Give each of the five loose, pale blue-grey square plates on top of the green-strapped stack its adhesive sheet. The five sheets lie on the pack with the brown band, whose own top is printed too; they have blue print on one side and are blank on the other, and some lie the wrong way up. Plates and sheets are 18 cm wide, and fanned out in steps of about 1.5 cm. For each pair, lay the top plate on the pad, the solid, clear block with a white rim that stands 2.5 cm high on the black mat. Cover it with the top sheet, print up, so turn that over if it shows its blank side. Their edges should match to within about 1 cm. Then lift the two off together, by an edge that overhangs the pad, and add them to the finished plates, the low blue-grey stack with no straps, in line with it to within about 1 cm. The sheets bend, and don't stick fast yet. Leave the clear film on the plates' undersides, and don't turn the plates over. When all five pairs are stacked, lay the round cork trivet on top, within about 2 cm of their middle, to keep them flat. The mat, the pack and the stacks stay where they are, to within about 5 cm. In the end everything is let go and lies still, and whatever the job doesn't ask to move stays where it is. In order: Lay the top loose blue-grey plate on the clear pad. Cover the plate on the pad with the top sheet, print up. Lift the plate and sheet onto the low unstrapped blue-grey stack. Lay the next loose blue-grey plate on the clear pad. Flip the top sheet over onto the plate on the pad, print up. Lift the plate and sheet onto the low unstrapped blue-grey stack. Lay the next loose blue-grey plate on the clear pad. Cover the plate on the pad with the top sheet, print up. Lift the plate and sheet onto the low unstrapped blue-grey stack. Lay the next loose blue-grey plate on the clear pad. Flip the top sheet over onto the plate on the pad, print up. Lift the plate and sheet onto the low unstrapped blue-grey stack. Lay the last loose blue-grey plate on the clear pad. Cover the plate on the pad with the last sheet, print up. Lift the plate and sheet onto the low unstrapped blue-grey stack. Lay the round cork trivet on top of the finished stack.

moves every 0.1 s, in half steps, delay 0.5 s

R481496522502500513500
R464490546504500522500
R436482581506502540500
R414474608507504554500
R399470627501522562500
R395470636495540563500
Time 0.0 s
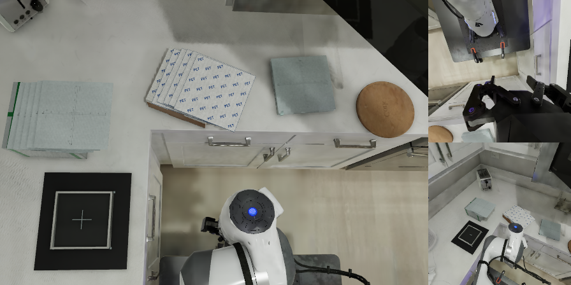C576 R524722249503599487402505518087e549631142

R401474633479570559460
R406476627465592556460
R414476617446610550463
R419476613434618546472
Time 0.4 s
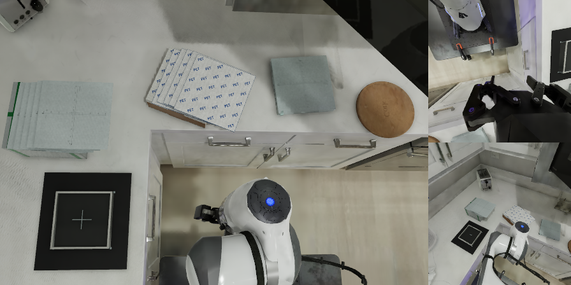C576 R516719258484598492403486521087e550628148

R422474610420620543481
R425474609413620544491
R429474610402614543500
R429474610396610541500
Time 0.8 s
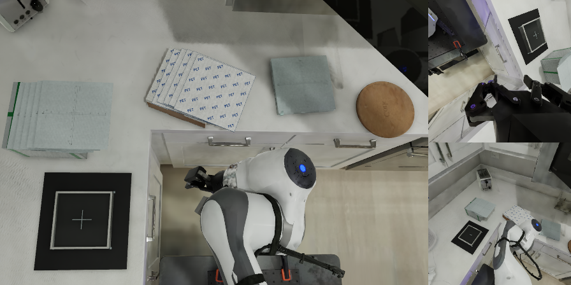C576 R502716275452588495425462554069e550623164

R429474610387602541500
R428474609381594543500
R426474608374584543500
R425472605371576546500
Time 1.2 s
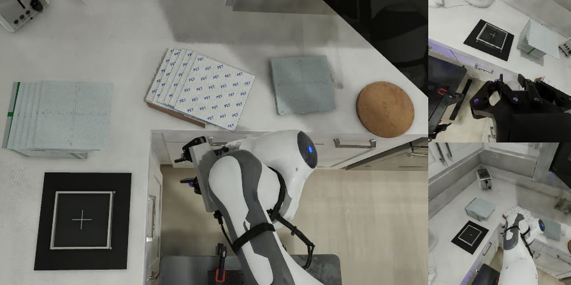C576 R490713288431573500479481596046e549621177

R427472601369566545500
R430472601372556544500
R439474588388544539500
R448476579401532535500
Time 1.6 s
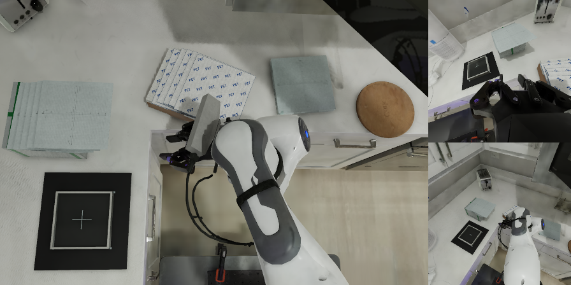C576 R480710302418557504530536589046e547622191

R466480554435520524500
R480480537462510516500
R490480522484504509500
R493478512492502507500
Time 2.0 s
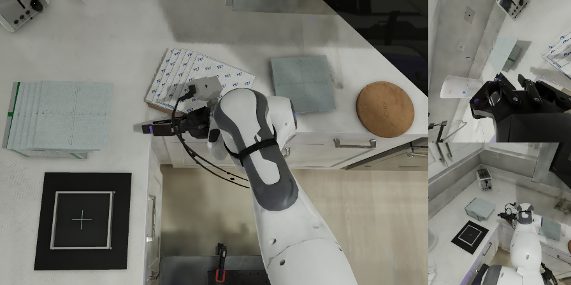C576 R471707313410543503540581543046e546625205

R495478509494500506500
R496480507496500507500
R496484507
R499492506
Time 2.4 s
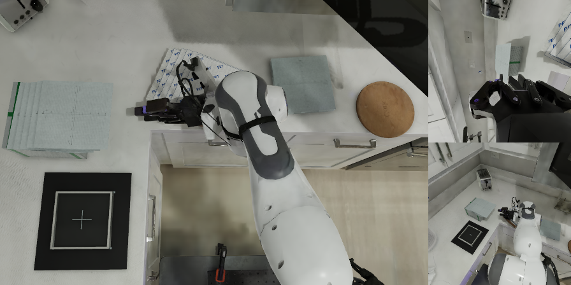C576 R466707322405532502532595502046e544629216

hold
hold
hold
hold
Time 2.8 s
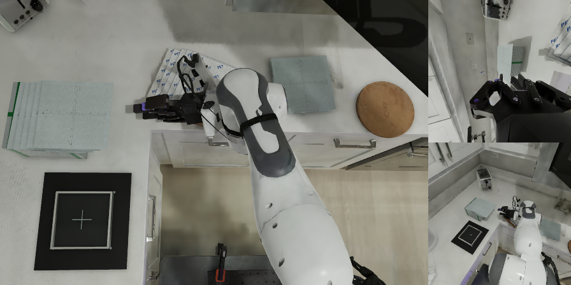C576 R465705322405530501530595500046e545630217

hold
hold
hold
R487514500
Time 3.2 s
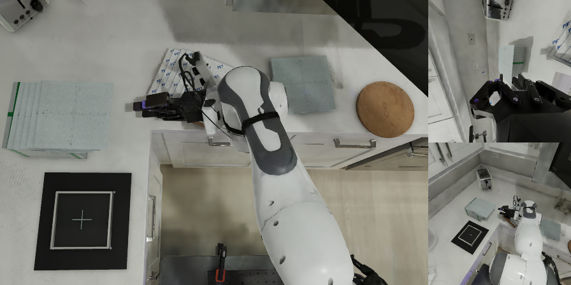C576 R465704323404529501529596499046e545630217

R472528501501500503500
R451548503500500504500
R437564507502500505500
R426566510504500505500
R419562515507500504500
R422546515506500501500
R426532515506500501500
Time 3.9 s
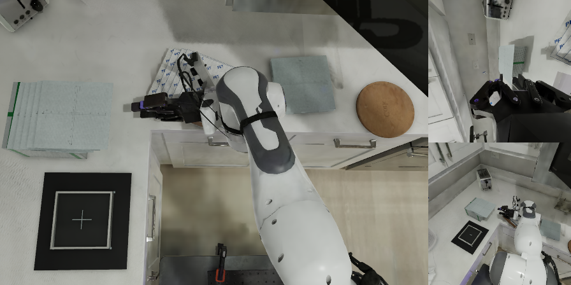C576 R463705323404527501527596498046e544631219

R443520513507502499500
R457514513506502497500
R474512511507504495500
R485512510507504495500
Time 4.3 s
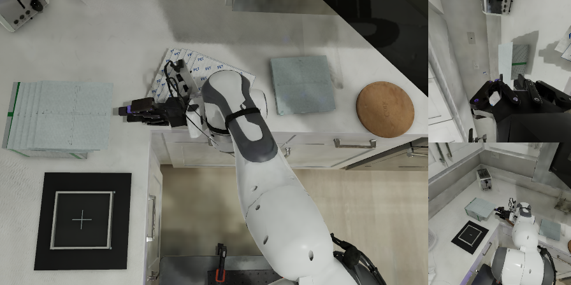C576 R453713323403522499522597497046e542634224

R493512508507504495500
R496514507506502494500
R496514507506502494500
R496514507506502494500
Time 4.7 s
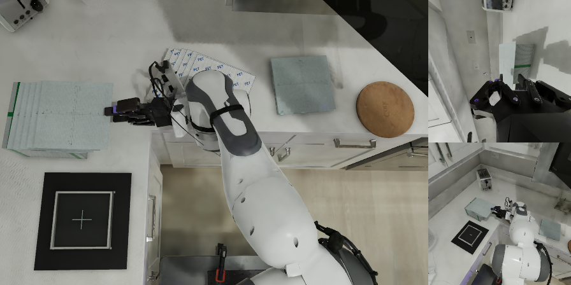C576 R445714323402520498520598497046e540637228

R495512504506502494500
R496510500
R498504499
hold
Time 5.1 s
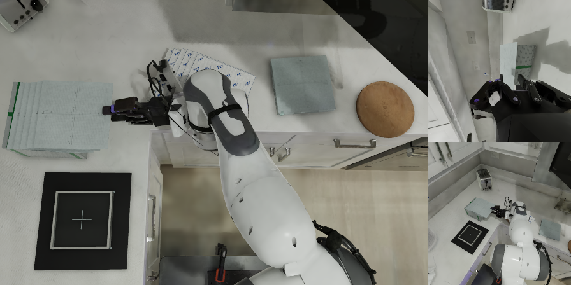C576 R444714324402520499520598497046e539637228

R504500500
R504498500
hold
hold
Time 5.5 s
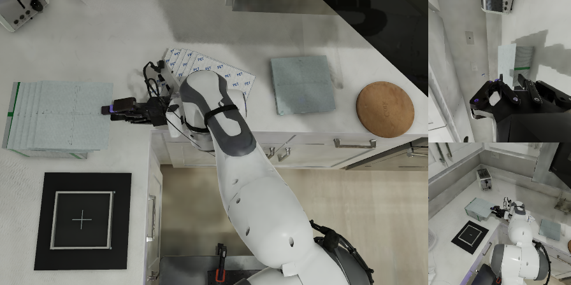C576 R443716324403523500523597499046e538637228

R499498497
R499498497
hold
hold
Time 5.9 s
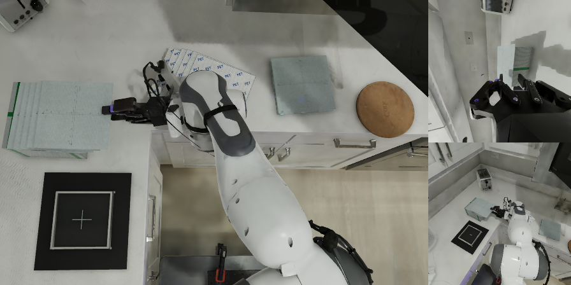C576 R444716325403523501523597499046e538637228

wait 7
R501498498499500502460
R501498498499500502460
R501498498499500502460
R501498498499500502467
R501498498499500502476
R501498498499500502486
R501498498499500502495
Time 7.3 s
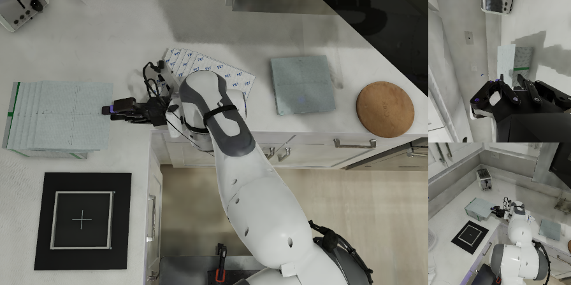C576 R443716325403523501523597500042e538637228

R501500498500500500495
R504500497500500500495
hold
hold
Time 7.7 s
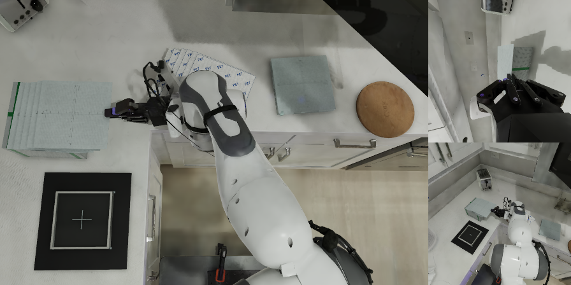C576 R443716325403523501523597499005e538637228

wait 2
R502484496500500504495
R502468496500500509495
R503446481501500512495
R505434469501500514496
R510436431501500512496
R515442397502500508497
R521458357
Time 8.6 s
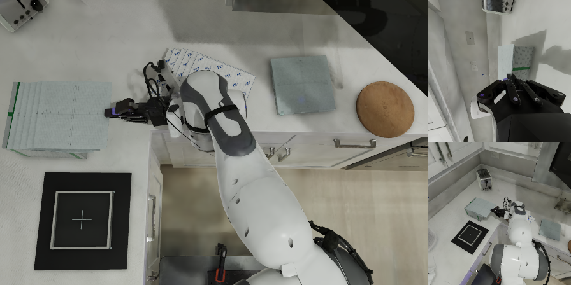C576 R443715324402522500522598499005e538637227

R527470328503500499497
R532486310
R536494303501502494497
R536516308501502494497
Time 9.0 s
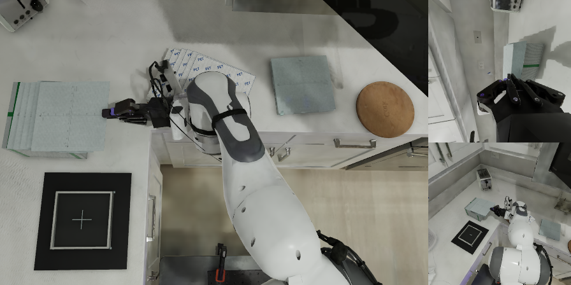C576 R444706320401515500515599499003e540633222

R535534317504502493497
R531560337503502495497
R526580355503502495497
R518584382
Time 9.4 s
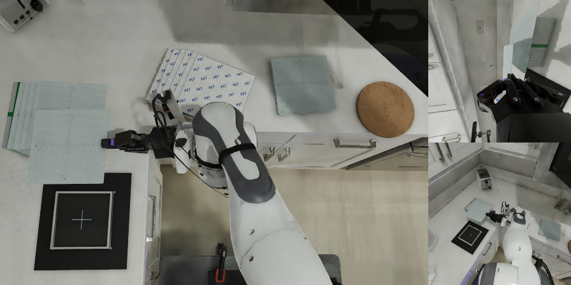C576 R447702298401513499513599499003e542626205

R512580406
R503550445
R496522473
R490502493
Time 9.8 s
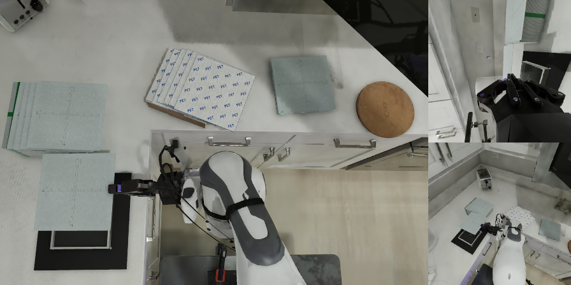C576 R452708273401516499516599498003e545621186

R488494501
R487492500
R487492500
R488494501
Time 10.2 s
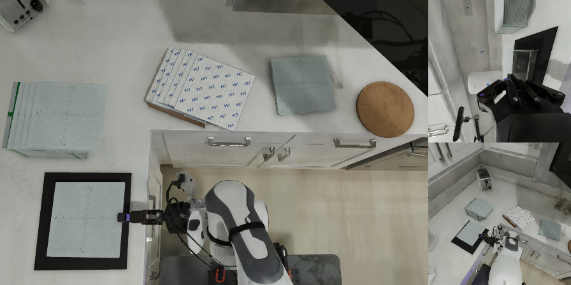C576 R455720259401517500517598498003e545621181

R490496501
R495498504
R497500505
R500502504
R500504504
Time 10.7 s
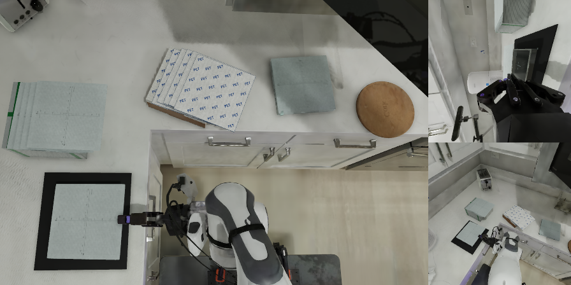C576 R455720258401517500517599499003e545621181

R501506503
R501506503
R501506503
R501506503
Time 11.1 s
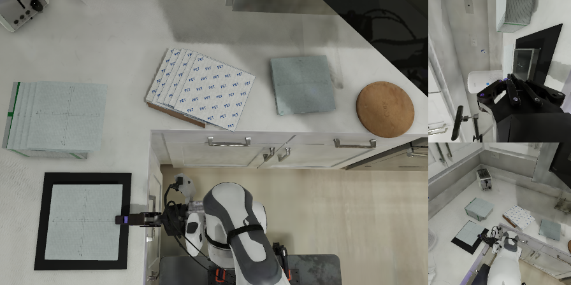C576 R454719258401517500517599500003e545621180

R499504502
R499504502
hold
hold
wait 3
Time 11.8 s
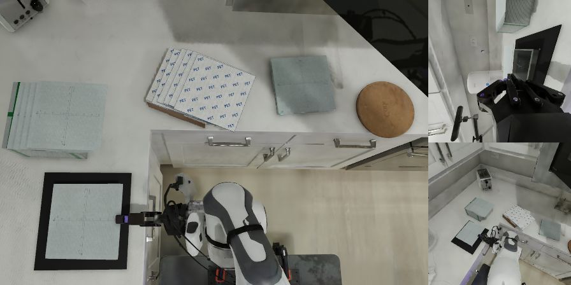C576 R454719258401517500517599500003e545621180

hold
hold
hold
R493516501501500498497
R486534501500500496497
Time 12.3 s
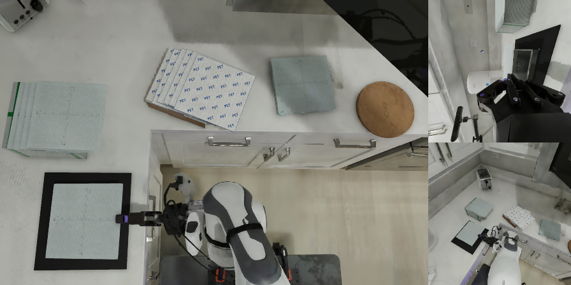C576 R454720258401517500517599499003e545621181

R474558502500500491497
R466576504500500487497
R469578506501500482497
R473574508501498478497
R484558509501500473517
R491548509502500467517
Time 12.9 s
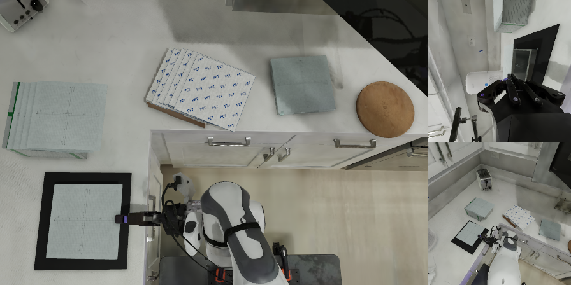C576 R453722258402519500519598499003e544621182

R496546503500500462515
R498536499499498461506
R503520499497498471500
R504508500498500483500
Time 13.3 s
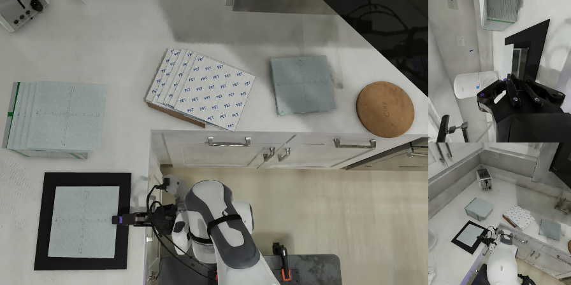C576 R449732258404527499527596499003e542622189

R506500501498500492500
R510498499
R519498499
R528498499
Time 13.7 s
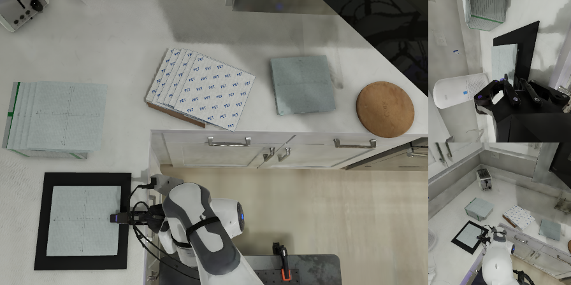C576 R447740259411545500545589500020e540622189

R542492502
R556488505
R577474514499504502500
R592462520499506506500
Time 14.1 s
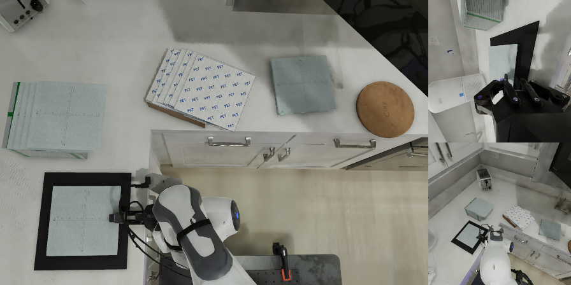C576 R447741259413549500549587500020e540622189

R613446539498508508500
R630440554499512511500
R646440570498514512500
R653444578497514514500
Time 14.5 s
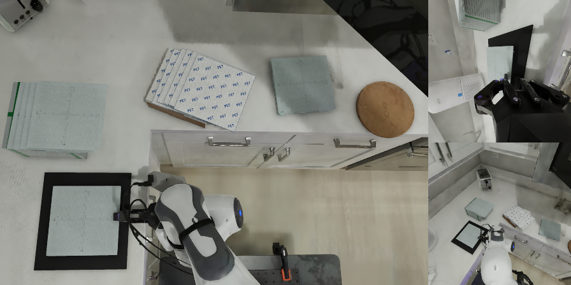C576 R450741261414551500551586501020e541622188

R658452583496514516526
R656456591498514517526
R653458596498514517522
R650462601498514517513
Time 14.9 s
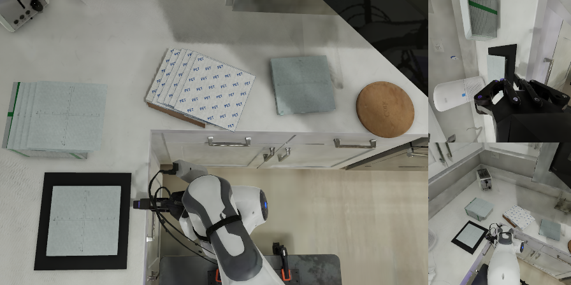C576 R465736270414550504550587499020e544621185

R649466603496512516505
R648470605496512516500
R650472606496512516500
R651472607499512515500
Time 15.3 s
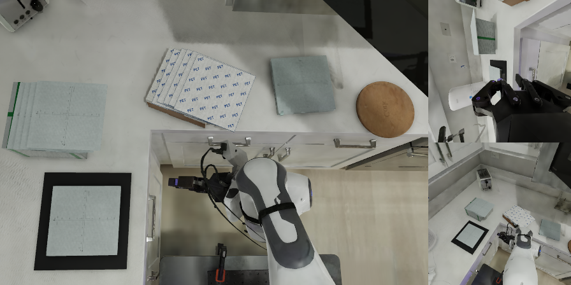C576 R489729284412546513545589496037e548621185

R651472607499510515500
R653472608499510515500
R649474603499510515500
R644476600499508515500
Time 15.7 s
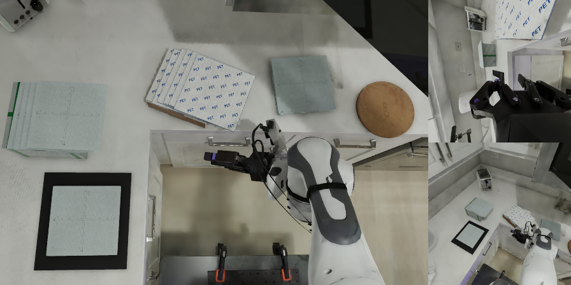C576 R509724298411541521541591493046e552622191

R623480584498506512500
R604482572498504512500
R567488545499500511500
R538492523499498511500
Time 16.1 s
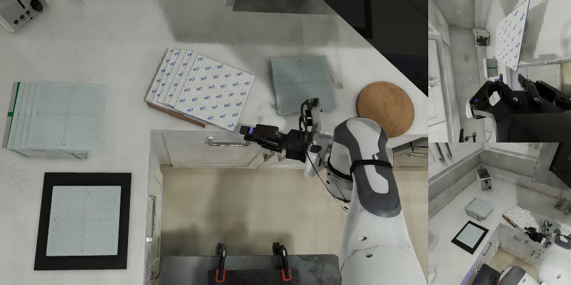C576 R534718316412535531534593491046e558625204

R517494507498498508500
R510492499498498508500
R507490495498498508500
R506488494498498508500
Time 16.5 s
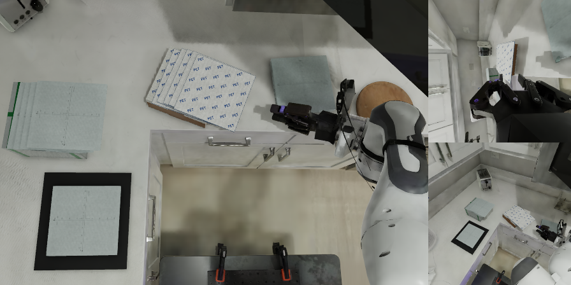C576 R552715329413533536531595489046e563630214

R507492495499498506500
R509496496
R505498498
hold
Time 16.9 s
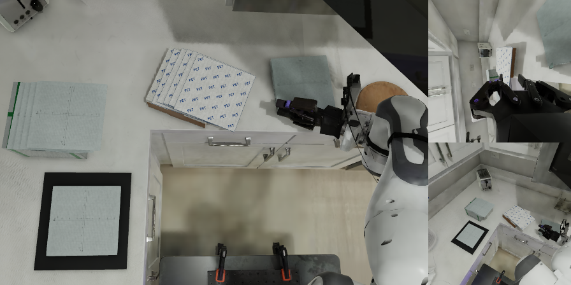C576 R555716332412532536530595489046e565632217

hold
hold
hold
R483514507502500501500
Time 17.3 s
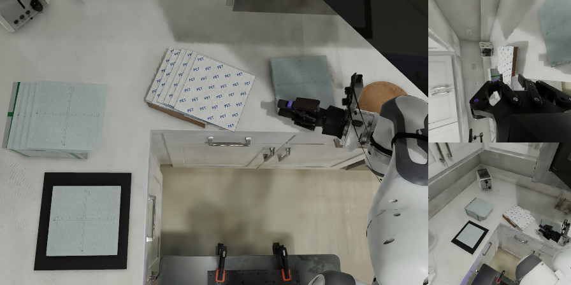C576 R555714331411530535527595489046e565632218

R469530511503500504500
R447550519503500506500
R430568524505500507500
R419572529508500507500
R414570529509502505500
R421554528508502502500
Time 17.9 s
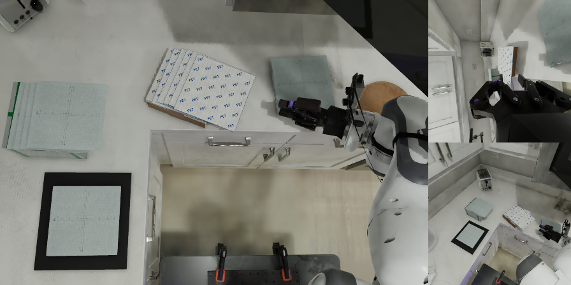C576 R556714331411529535527596488046e566632218

R429538525505504498500
R447522519505504496500
R460512515506504494500
R477510508506504494500
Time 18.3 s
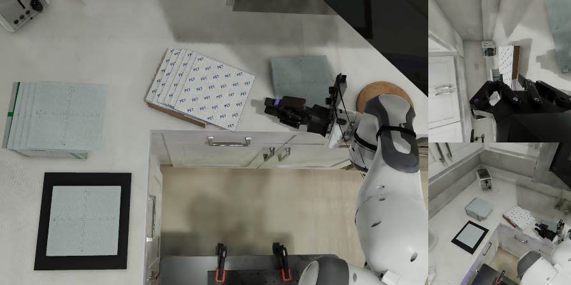C576 R546721335409522534520597489046e565636224

R491510504506504494500
R497512501504502493500
R498512499504502493500
R498512499504502493500
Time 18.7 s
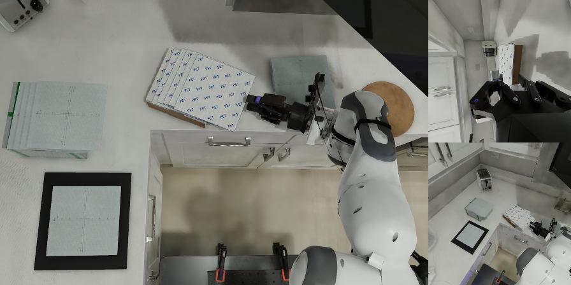C576 R535726339408519534517598490046e564638228

R498512499504502493500
R496510498504502493500
R496508495
R496504495
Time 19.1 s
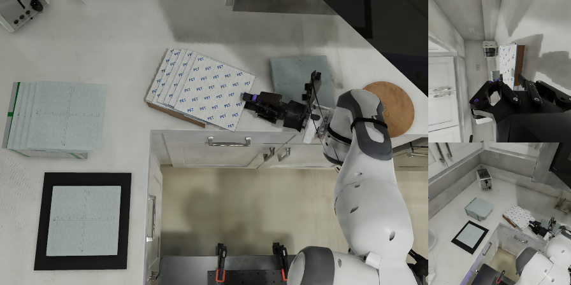C576 R534726339408518535516598490046e563638228

R497500494
R498496495
R500494496
R501494498
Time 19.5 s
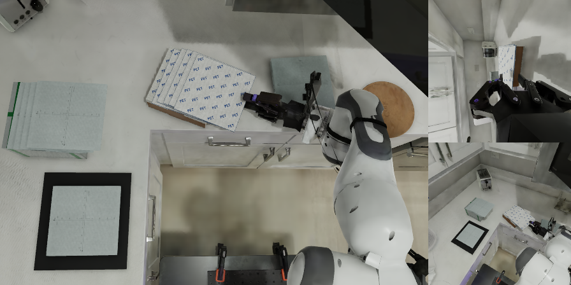C576 R534727340409520536518598492046e563638228

R501494498
hold
hold
hold
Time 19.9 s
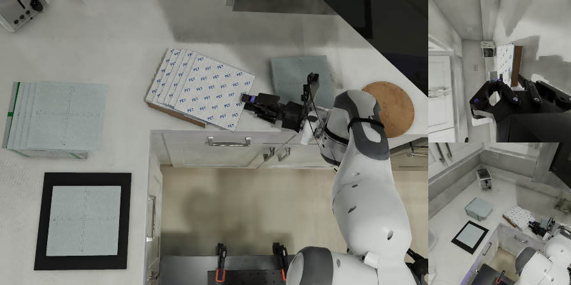C576 R533728340409521536519598492046e563638228

hold
hold
R501500503499500502460
R501500503499500502460
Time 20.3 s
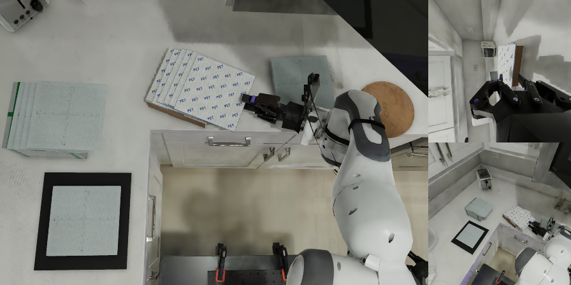C576 R533727339409521536520598492046e563637227

R502500501499500502460
R502502501499500502467
R502502501499500502476
R502502501500500500485
R502502501500500500495
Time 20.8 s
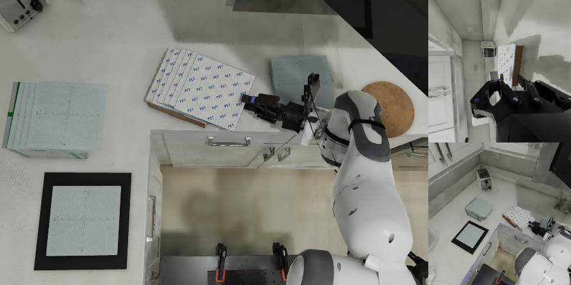C576 R533727339409521536520598492038e562637227

hold
hold
hold
hold
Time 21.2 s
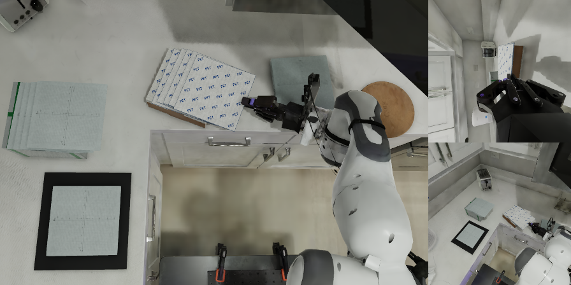C576 R533727339409521536519598492004e562637227

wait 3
R500482500500500504498
R500464500502500508498
R495434497506500515498
R490408493507498520498
R471394470507494520498
R451390451507492517498
R419402415502488513498
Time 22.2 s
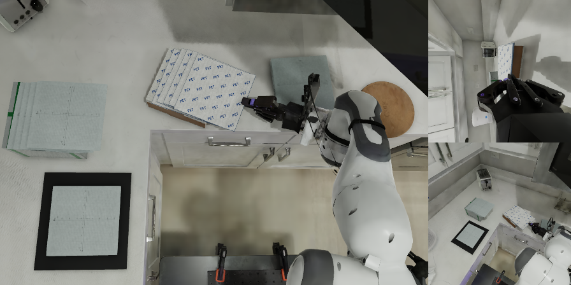C576 R533727339409521536519598492002e563637227

R393414387500486509498
R369428363499484506498
R359438349499484502498
R354444341498484499498
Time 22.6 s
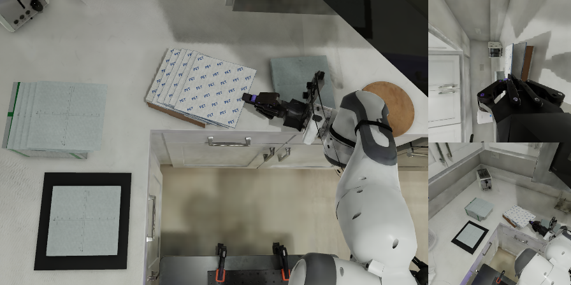C576 R532718339408512536512599496002e562636225

R355448340499484497498
R358454342500486496498
R362458343498488495498
R363468346498488495498
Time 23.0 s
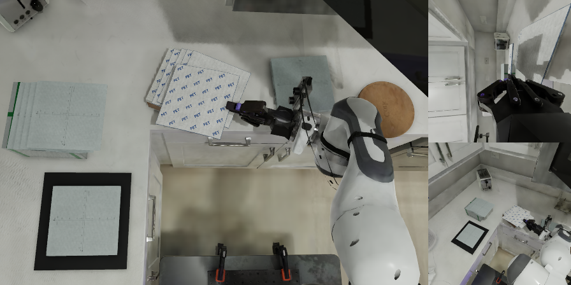C576 R518708327405508529507600498002e558629215

R364474344498488495498
R368490349498486495498
R372506354498486495498
R385540367498488495498
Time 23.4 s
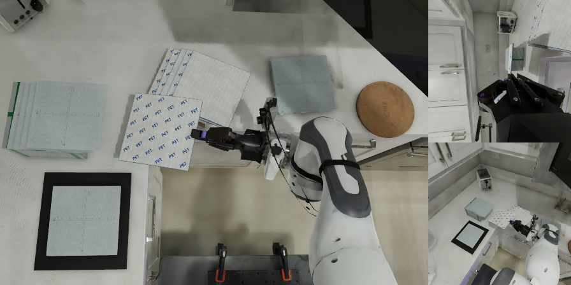C576 R496701306402507519507600498002e552623199

R395570379500490496498
R411600395502490496498
R421620410504492497498
R435616431504492497498
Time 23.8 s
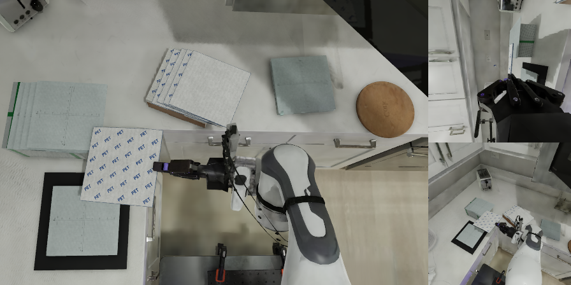C576 R475698285401508510508600499002e548621183

R444608447504494497498
R461572472503496499498
R474540488
R485516499
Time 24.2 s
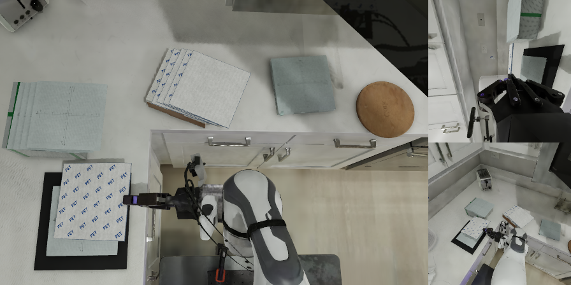C576 R460706269401509504509600498002e546621178

R487500502
R487494502505498498498
R488494501
R491498500
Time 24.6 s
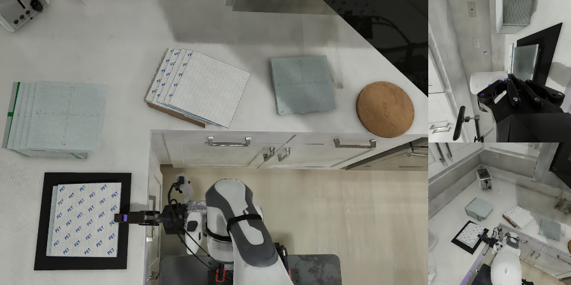C576 R452723259401510501510599497002e543622188

R496500498
hold
hold
hold
